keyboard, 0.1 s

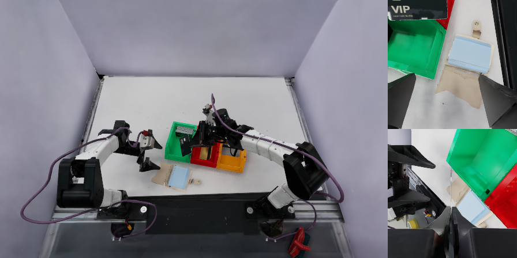R -7 807 415, -79 56 24, 61 77 21, 0. L -144 844 369, 92 39 0, 2 -4 -100, 90. Camera 957, 0 86 52, 100 -1 0

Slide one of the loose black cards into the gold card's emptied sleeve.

R> s1 k1 e1 j1 x1 L> d4 r1 w3 q1 l1 x1
